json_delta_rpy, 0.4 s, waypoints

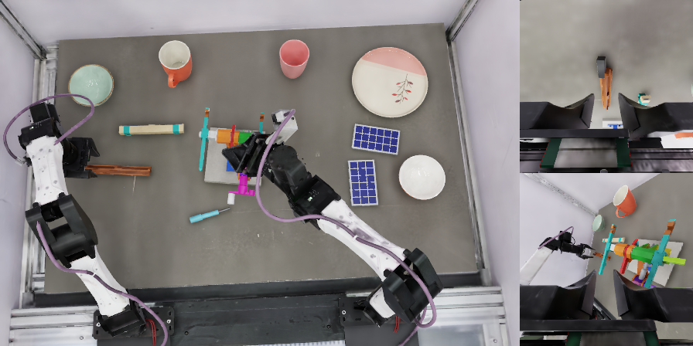R 361 32 245, 71 60 -36, 19 -65 -73, 33. L 400 408 54, 1 -1 -100, 100 -8 1, 49. Camera -14 -11 1441, 26 -1 -97, -5 -100 0

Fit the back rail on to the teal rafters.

{"right": {"position": {"x": 0.2, "y": 0.1, "z": -0.8}, "rotation": {"roll": 0.1, "pitch": -0.4, "yaw": -0.6}}, "left": {"position": {"x": 1.4, "y": 0.0, "z": -3.2}, "rotation": {"roll": 0.1, "pitch": -3.5, "yaw": -0.3}, "grip": 0.58}}
